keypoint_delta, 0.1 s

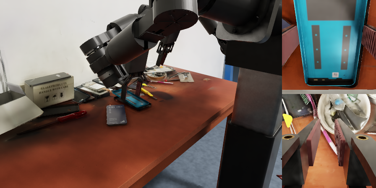R 98 365 1255, -26 94 23, 66 0 75, 19. L -46 451 1013, -16 99 0, 69 12 71, 77. Camera 478, 0 40 92, 100 0 0

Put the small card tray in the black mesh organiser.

R500500500497500497503500503 L503502499498500496504501503
